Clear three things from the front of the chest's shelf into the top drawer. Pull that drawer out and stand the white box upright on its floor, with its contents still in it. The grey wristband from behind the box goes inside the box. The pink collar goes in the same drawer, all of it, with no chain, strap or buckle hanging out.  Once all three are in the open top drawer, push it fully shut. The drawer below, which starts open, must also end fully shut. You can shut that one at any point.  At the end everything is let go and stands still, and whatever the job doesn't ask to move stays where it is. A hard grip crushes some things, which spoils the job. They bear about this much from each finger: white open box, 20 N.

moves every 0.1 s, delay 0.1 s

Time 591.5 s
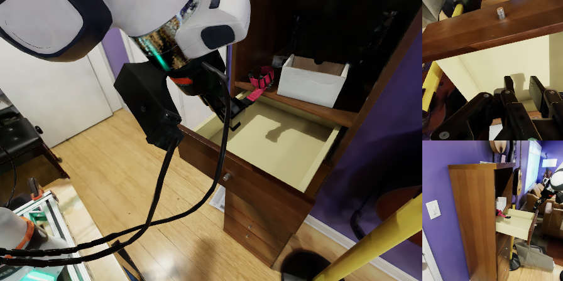C544 R512567329537590524445501583026e370497293

R531493534503490495500
R532491535504489494500
R535489539504488493500
R530491532504490494500
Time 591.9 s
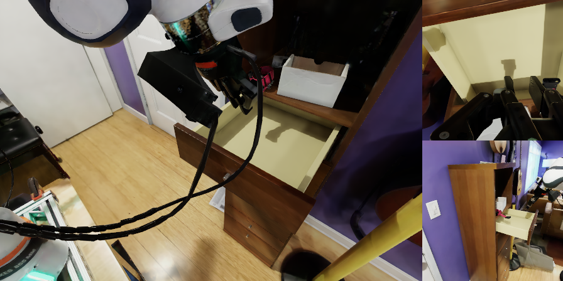C544 R518565339537589528438501578026e378497295

R531490532504490494500
R533490534504490494500
R536488538504489493500
R531490531503491494500
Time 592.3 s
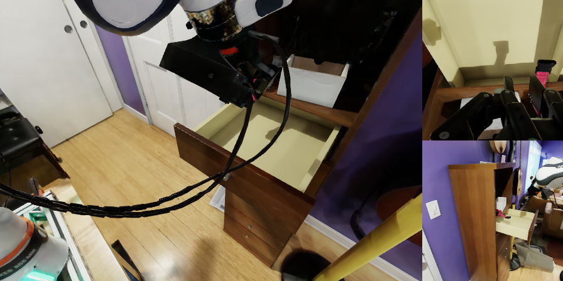C544 R525562348537587534431501572026e385497298

R532490532503491494500
R534489533504490493500
R536487538504488493500
R530489530503490494500
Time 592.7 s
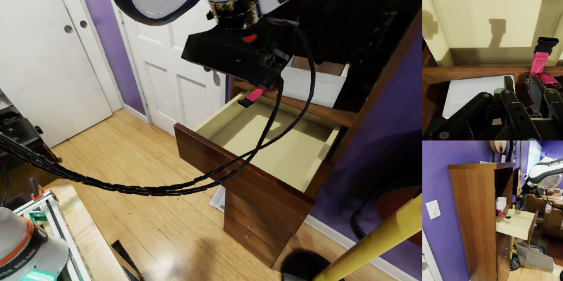C544 R532560358537585538425502567026e393498301

R531490531503491494500
R529490530503491495500
R527489530503490495500
R525489528503491496500
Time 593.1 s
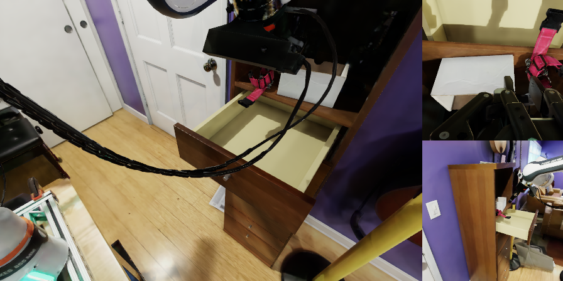C544 R539558366537583542421504561026e401500304

R521491523503492496500
R518492520502493496500
R514492517502494497500
R512492515502494497500
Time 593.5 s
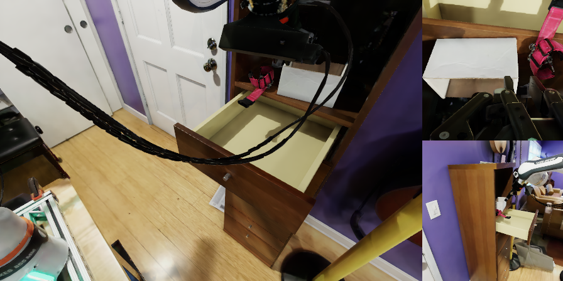C544 R544557372536581545418505557026e407502307

R510492514502495497500
R510493513502495497500
R509494513502495497500
R509494514502495497500
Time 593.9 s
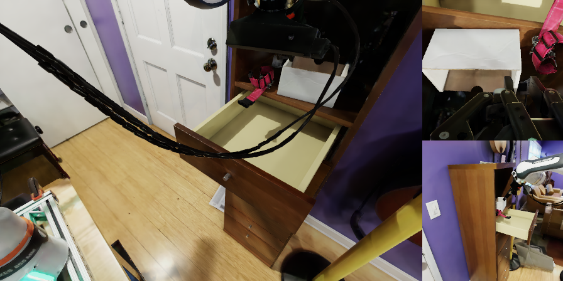C544 R547556375536581546416506555026e409503308

R507494512502495497500
R505494509502496498500
R504495507502497498500
R503495506502497498500
